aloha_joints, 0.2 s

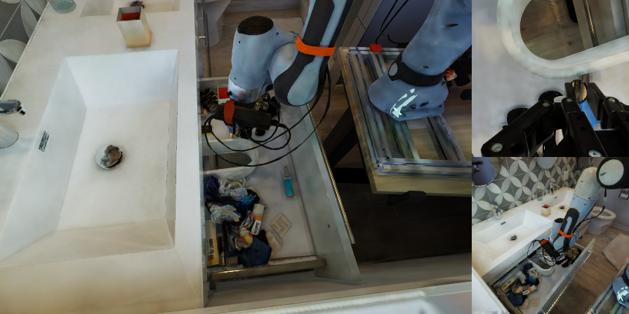R joints 1 32 9 -139 0 176 109, 485 108 -174, 8 10 -99, 99 -15 7, 17. Camera 473 512 435, 2 -45 -89, -100 -5 0
[0.024, 0.559, 0.156, -2.420, -0.008, 3.075, 1.898, 0.20]

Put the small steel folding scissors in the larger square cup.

[-0.429, 0.411, 0.518, -2.502, 0.125, 2.946, 1.620, 0.00]
